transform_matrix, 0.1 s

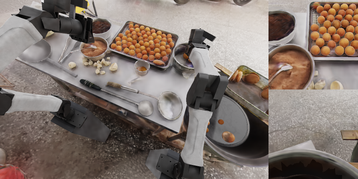R 642 -211 340, 74 -35 -57, -40 -92 3, 42. L 330 312 524, 74 2 -67, 3 -100 -1, 42. Camera -13 -90 946, 41 19 -89, 42 -91 0
right matrix: 0.535 -0.402 0.743 0.642 -0.204 -0.915 -0.348 -0.211 0.820 0.034 -0.572 0.340; gripper: 0.042
left matrix: 0.667 0.028 0.744 0.330 0.015 -1.000 0.024 0.312 0.745 -0.005 -0.667 0.524; gripper: 0.042

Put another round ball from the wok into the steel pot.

right matrix: 0.520 -0.402 0.753 0.631 -0.209 -0.915 -0.344 -0.213 0.828 0.022 -0.560 0.388
left matrix: 0.666 0.028 0.745 0.330 0.015 -1.000 0.024 0.312 0.746 -0.005 -0.666 0.524
